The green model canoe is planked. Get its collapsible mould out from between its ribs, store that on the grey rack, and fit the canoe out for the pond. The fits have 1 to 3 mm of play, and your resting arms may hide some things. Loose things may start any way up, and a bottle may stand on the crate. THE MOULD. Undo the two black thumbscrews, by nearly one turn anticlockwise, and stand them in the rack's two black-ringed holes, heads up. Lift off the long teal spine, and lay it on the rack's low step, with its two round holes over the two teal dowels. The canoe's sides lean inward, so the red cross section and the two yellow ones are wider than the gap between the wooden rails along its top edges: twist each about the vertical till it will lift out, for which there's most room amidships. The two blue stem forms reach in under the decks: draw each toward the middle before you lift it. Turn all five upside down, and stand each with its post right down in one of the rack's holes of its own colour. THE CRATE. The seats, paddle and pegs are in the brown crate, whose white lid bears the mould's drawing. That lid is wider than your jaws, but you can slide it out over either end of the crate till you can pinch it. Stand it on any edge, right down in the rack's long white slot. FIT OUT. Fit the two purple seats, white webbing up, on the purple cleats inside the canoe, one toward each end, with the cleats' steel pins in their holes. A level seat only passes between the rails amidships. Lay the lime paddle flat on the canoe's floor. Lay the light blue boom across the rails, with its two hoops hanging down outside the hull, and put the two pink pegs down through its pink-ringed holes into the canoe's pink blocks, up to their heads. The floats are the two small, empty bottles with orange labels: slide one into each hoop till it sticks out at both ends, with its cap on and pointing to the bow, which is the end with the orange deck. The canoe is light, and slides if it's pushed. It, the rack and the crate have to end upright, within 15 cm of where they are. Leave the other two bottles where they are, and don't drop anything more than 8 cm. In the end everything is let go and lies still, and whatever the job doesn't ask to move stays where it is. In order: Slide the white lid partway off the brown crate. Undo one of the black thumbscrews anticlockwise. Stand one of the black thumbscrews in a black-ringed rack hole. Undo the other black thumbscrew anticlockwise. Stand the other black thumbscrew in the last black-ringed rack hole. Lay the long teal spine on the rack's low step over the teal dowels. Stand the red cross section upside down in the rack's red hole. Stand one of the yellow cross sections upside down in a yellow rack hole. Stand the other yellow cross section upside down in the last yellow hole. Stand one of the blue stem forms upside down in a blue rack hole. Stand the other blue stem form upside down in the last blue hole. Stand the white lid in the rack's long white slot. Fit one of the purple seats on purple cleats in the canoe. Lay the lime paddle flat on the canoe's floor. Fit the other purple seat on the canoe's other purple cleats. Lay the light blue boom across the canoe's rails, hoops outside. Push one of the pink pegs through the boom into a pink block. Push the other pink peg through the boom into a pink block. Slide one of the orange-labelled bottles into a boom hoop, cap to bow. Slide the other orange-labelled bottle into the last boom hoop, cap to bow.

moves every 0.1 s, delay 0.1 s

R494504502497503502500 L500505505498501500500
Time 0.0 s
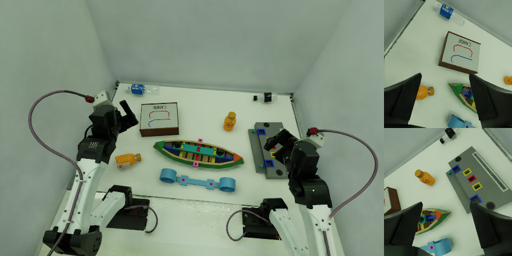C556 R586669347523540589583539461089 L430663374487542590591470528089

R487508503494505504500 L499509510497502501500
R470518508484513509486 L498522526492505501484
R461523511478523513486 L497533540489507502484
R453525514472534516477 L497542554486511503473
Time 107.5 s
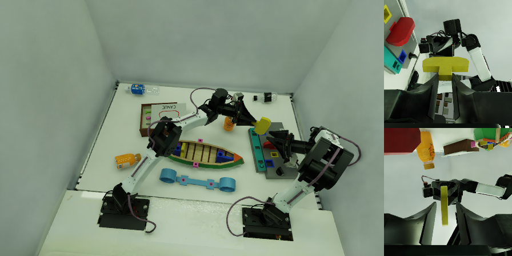C556 R588693371422544544445486418036 L573684384597509480511401507022

R503480502506505506500
R503482501505505506500
R503482501505504506500
R502484500504504505500
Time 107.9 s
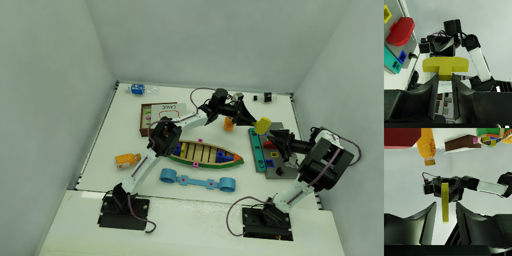C556 R589691372422542546444487418036 L573684384598509480511401507022

R501488500503503504500
R499493500501501503500
R499497500
hold
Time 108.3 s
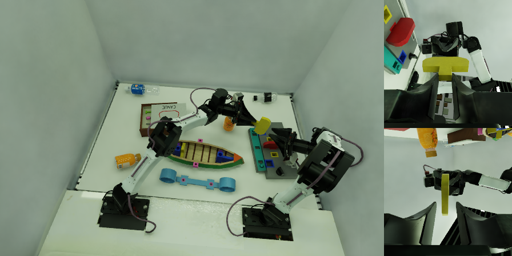C556 R589687372422538550442488419036 L573684385598510480511401508022

hold
R500502500
R500502500
R500503500
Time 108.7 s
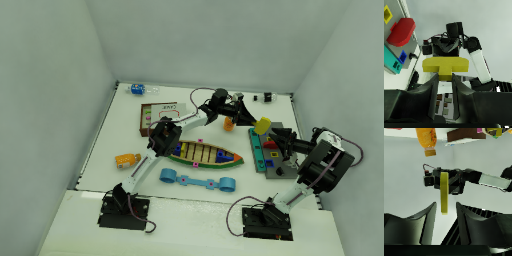C556 R589687371422537550442487419036 L573684385598510480511401508022

R501503501
R501503501
R501502501
R501502501
R497503505500499499500
R494502508501497499500
R489502512501497499500
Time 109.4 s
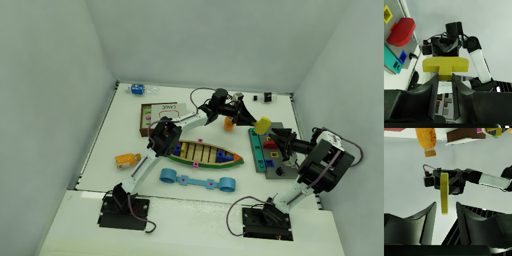C556 R589688372422537550442486420036 L573684385598510480511401507022

R486501515501497499500
R485499517502498499500
R487498516
R489496513
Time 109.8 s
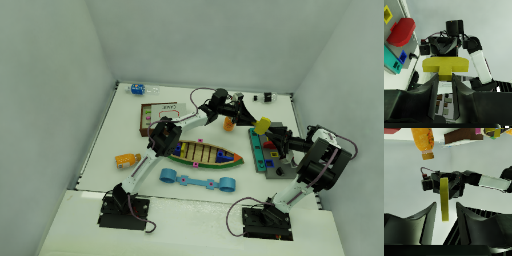C556 R585689375420538547445485418036 L573684385598510480511401507022

R490495510503500499500
R491494506503500500500
R493493503504500500500
R495493501504500499500
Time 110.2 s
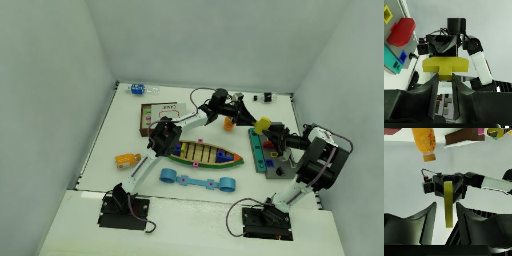C556 R583690378420538546445484418036 L573684385598510480511401507022

R495493500504500499500
R495492500504500499500
R495492499504500499500
R495493499503500500500
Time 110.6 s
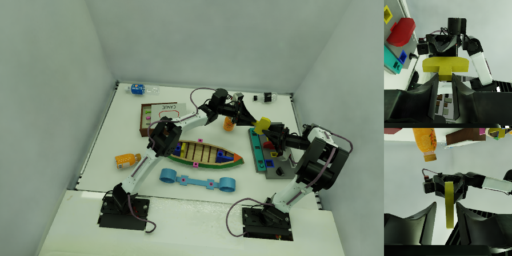C556 R583689378421538547444486418036 L573684385598510480511401507022

R497495500
R499499501
hold
hold
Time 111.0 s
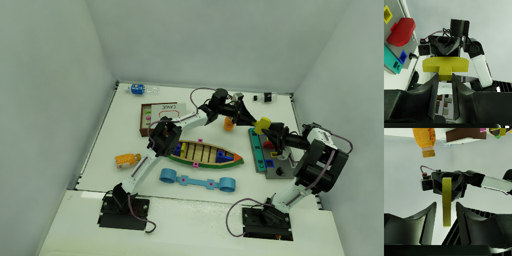C556 R582687378421537548444488418036 L573684385598510480511401507022

hold
hold
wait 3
R500501500500500500464
R500501500500500500464
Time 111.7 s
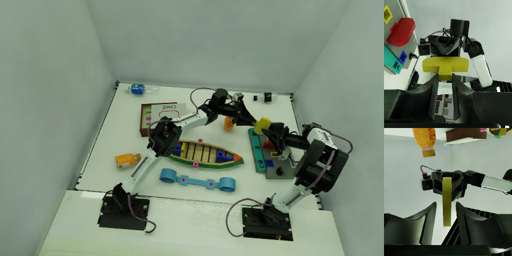C556 R582687378421537548444488418024 L573684385598510480511401507022

R500501500500500500476
R500501500500500499487
R500501500501499499486
R500501500501499499486
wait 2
L500500499499501500522
L500500499499501500522
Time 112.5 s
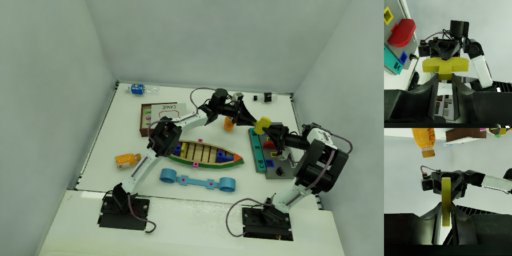C556 R582688378421537548444487418014 L573684385598510481512401507022

L500500499499501500521
hold
hold
hold
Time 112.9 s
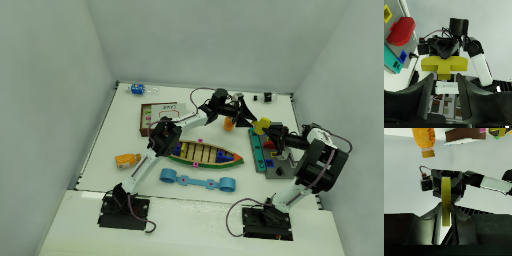C556 R582688378420537548445488417014 L573684384597510480511401507043

hold
L495500505
L489500509
R503498500498499496490 L475500516502499500500
R505498499498498492490 L463500522503499501500
R511497495496494480490 L442506513520496506500
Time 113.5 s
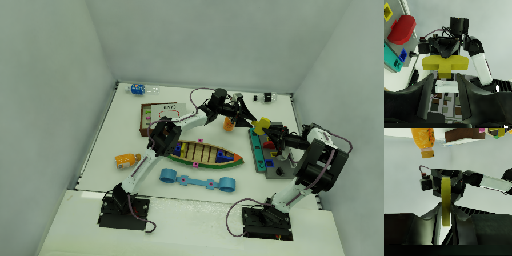C556 R582688378420538547445488417014 L571686385597510479513401509043

R516498491494490470490 L426502500540494510500
R522500487492487460490 L417499483555498516500
R524506481488485454490 L420492477567504519500
R526514476485484451490 L424501477569513524500
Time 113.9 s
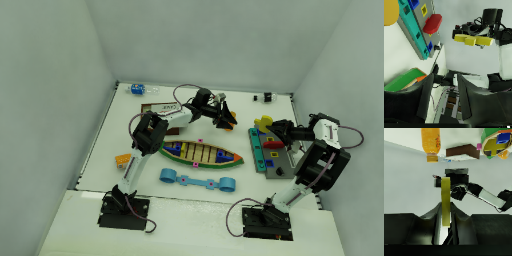C556 R588684378433564539451502413014 L547688385595528489525406478043

R527517474483484450490 L421524478566517531500
R529519474483483448490 L416542478559524538500
R534519474484484447490 L410549476555529543500
R538519475485484446490 L407543475551538543500
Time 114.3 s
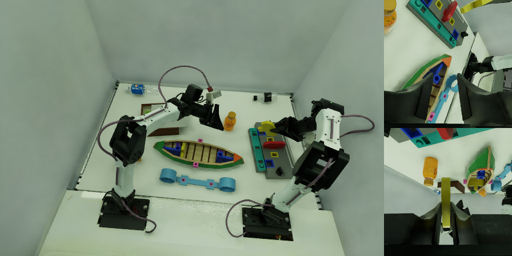C556 R592687373464591519470508405014 L530690378585552498534441427043

R542517477487484444490 L405537473547545543500
R545514479489484443490 L406532471541552542500
R547510481491484442490 L407531470535556541500
R544515485494487450490 L425535475524547533500
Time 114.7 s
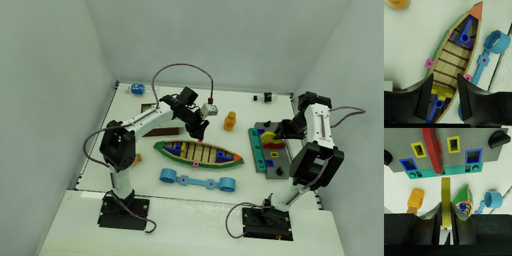C556 R598694368506600502492502400014 L507698373561579497511487401043

R541522489496491458490 L443538480515536525500
R535527496499496471490 L464532487508523516500
R529528502503498479490 L478525493504514510500
R523520507505499485490 L487512496503508505500
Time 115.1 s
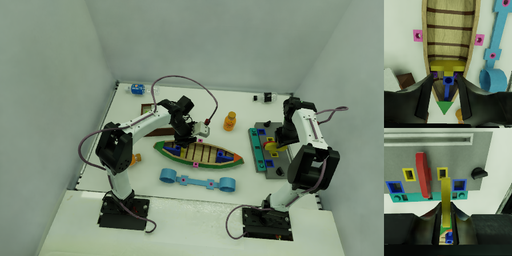C556 R603704362531595494500494400014 L495707368544589492485498401043

R519513508506500488490 L491506497502505503500
R517503508507500489490 L492505497501503503500
R515499506506500490490 L493503497501502502500
R514497504504500491490 L493503497501502502500
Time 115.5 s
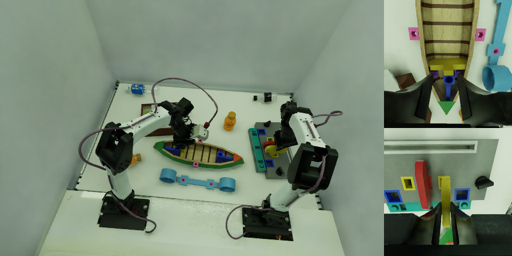C556 R604708364534594497500496400014 L495708368543590492483499402043

R513494503504500492490 L493502497
R513494501503500492490 L494501497
R513494501503500492490 L496498499
R511495500503500492490 L497498499
